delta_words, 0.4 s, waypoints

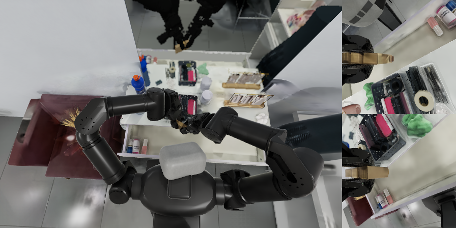R 70 868 246, -40 90 15, -56 -11 -82, 25. L 47 870 261, 23 93 -28, 55 11 83, 24. Camera 1018, 0 93 36, 100 0 0

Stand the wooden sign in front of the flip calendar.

R right 0 close 25 L up 1 tipaway 0 open 26
